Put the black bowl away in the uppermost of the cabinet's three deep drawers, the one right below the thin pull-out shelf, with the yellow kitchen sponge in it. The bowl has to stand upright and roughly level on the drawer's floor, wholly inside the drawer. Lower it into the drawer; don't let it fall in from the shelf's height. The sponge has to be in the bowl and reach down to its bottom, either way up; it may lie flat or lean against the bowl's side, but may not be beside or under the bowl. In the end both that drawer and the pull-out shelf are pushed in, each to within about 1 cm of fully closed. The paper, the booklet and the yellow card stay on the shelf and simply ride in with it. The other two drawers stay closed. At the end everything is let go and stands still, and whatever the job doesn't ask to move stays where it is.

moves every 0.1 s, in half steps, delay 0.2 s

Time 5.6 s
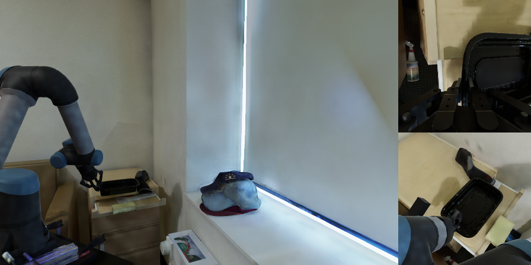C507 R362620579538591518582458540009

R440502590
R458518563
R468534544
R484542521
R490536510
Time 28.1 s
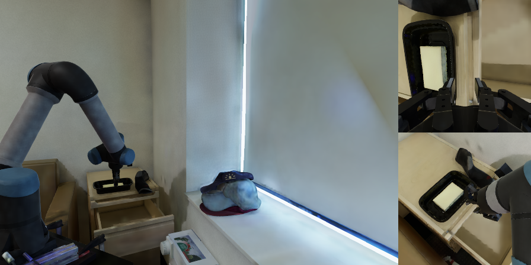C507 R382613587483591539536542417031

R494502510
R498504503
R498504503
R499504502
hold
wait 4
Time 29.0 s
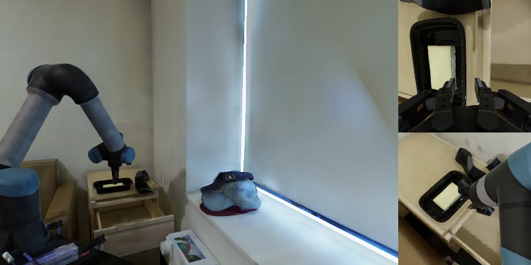C507 R380613591483591539536542417031

R498508503
R496516507
R491536516
R490550522
R488560525
R490560526
R491546520
R494532515
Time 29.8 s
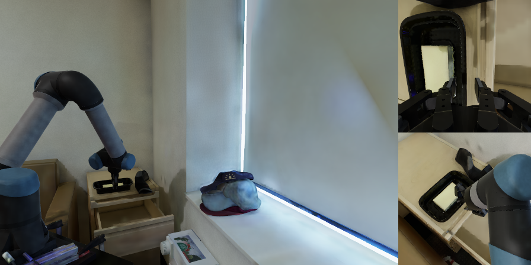C507 R378622595483591539536542417031

R497512505500500500469
R500504504500500500469
R500500500500500500471
R502498501500500500487
R500500500500500500492
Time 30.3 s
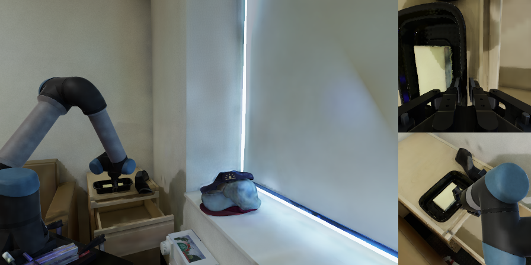C507 R377628597483591538536542417011

R500500500500500500492
R500486500500500500492
R501474498
R505458487
R512454475
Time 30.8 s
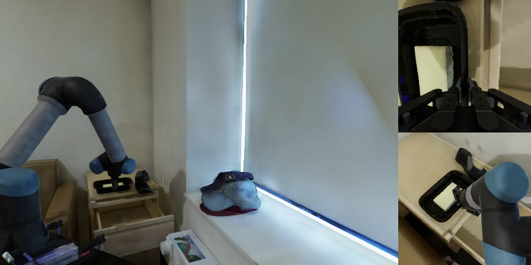C507 R377627597483591538536542417008

R526464446
R537482425500498500492
R551494396
R559496382
R564496369503498499492
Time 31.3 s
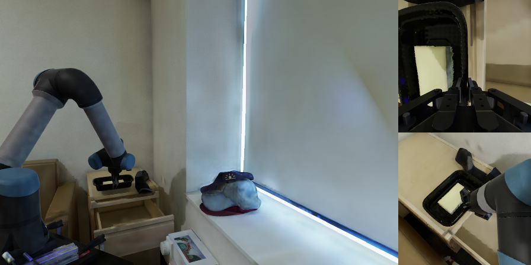C507 R382621587482591538537542417008

R564498369
R563506379
R561514394
R557536427
R553554450500498500492
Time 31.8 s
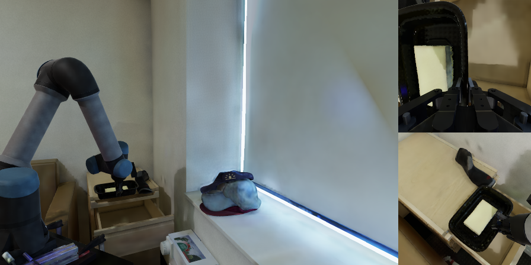C507 R395621559482591538538542418008

R548582483
R544596499
R537606520
R531604527
R514598540
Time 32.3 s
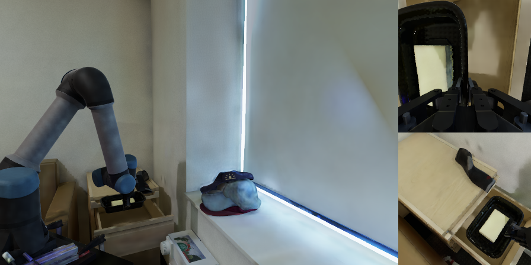C507 R406637552482591538539542418008

R498592549
R483586555
R480584553
R484576541
R489572528
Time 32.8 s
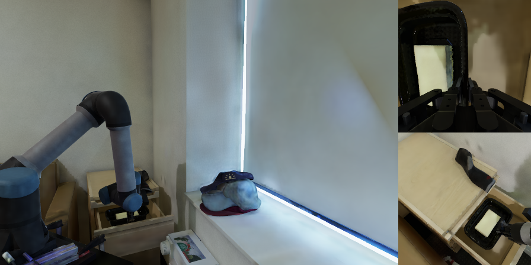C507 R408657561482591538539542418008

R494562515
R496556507
R498544503
R499538502
R499522502500500500523
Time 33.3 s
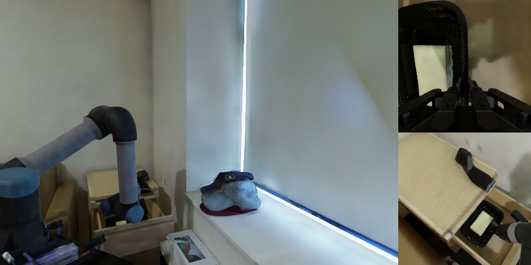C507 R405672567482591538539542418008

R499510502500500500523
R500500500500500500523
R500500500500500500512
hold
hold
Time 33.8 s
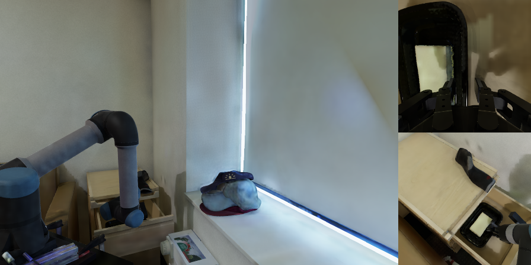C507 R405677567482591538539542418030

R503486495
R506474490
R511442476
R514420467
R510384457500500500493
R505366455500500500493
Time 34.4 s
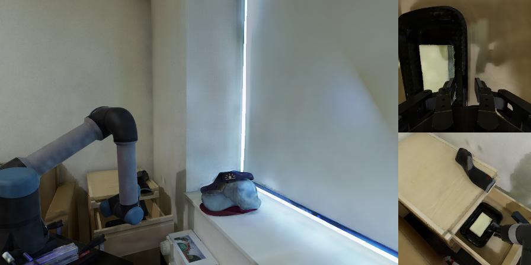C507 R406673565482591538539542418031

R506366448500500500487
R510380441500502500493
R526414421500502500487
R536438403500500500493
R551468384498500499487
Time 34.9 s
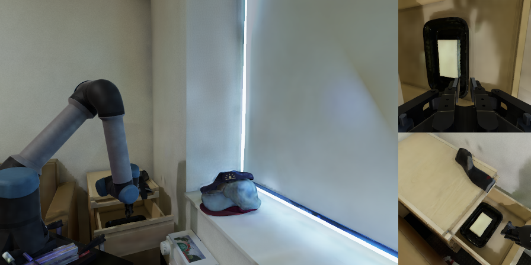C507 R408644553482591538539542418017

R556478380498500499494
R549496397498500499491
R539506419
R520536456
R511558476502502501500
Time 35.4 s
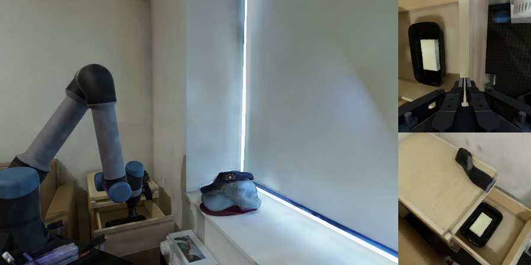C507 R418638529482591537539541418003

R495564504
R492554514503500502500
R487530527
R485516531
R481502542
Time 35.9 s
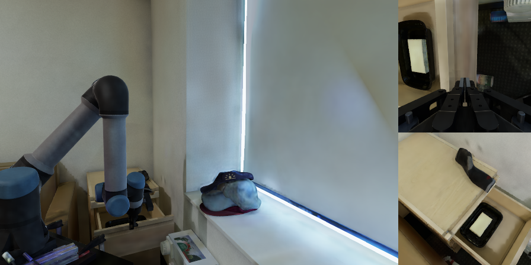C507 R419649527482591538539542418001

R476502551502500501499
R464500576505500503499
R454500598510500503499
R445502616511500504499
R442502621513500505499
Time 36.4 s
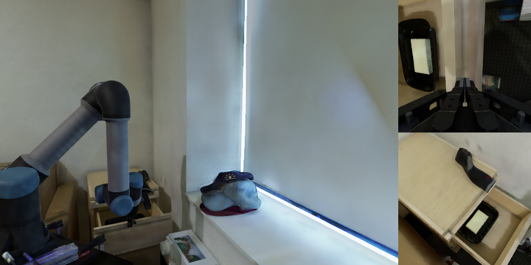C507 R414651539481590540539544419001

R441502623517500510499
R441502623523500513499
R441502623531500515499
R441504623537500516499
R447504608535500515499
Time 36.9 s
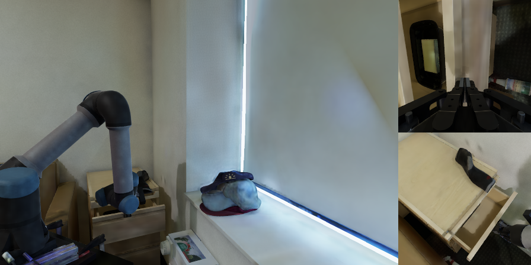C507 R401651566476582551535557425001

R454502594529500514499
R470500561517500510499
R479500541510500506499
R491500516
R495500509
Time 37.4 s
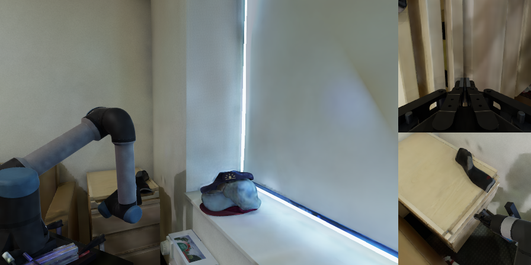C507 R392652586468567567528574439001

hold
hold
R505496487
R510492474
R523468451500498500528
R530448439500500500528
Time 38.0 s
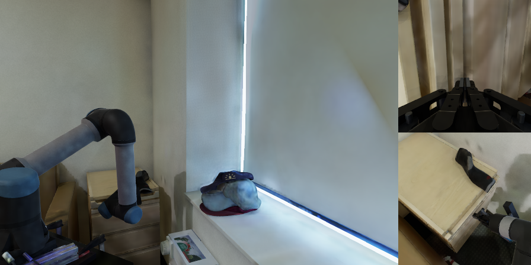C507 R391652587468566568528576441001

R535424433500500500540
R532416438500502500540
R525430455500500500540
R519450467500500500540
R510478483500500500533
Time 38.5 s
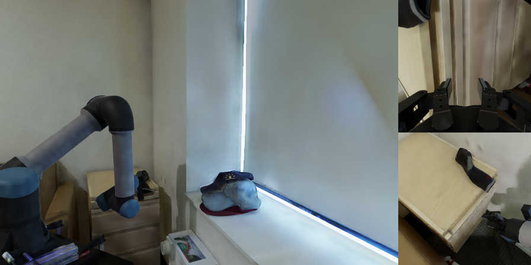C507 R397639574467566568528575441046

R505488491500500500520
R502498497500500500508
hold
R504496497
R503498499
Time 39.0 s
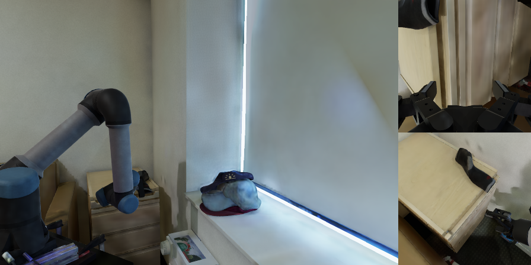C507 R398635571467566568528576441085

hold
hold
hold
hold
hold
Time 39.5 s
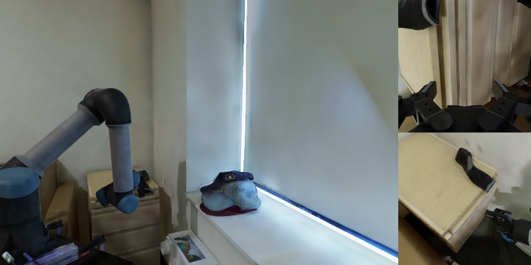C507 R398634571467566568528576441085

hold
hold
hold
hold
hold
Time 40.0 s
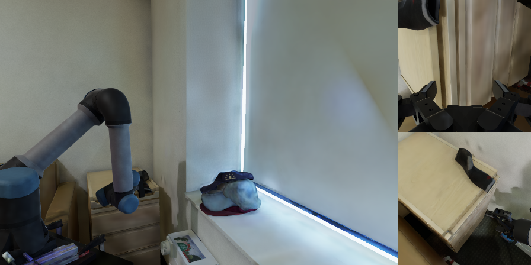C507 R399634571467566568528576441085

hold
hold
hold
hold
hold
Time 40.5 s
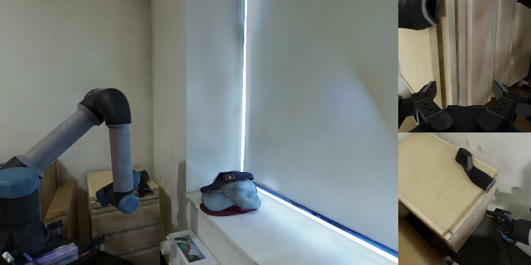C507 R399634571467566568528576441085

done
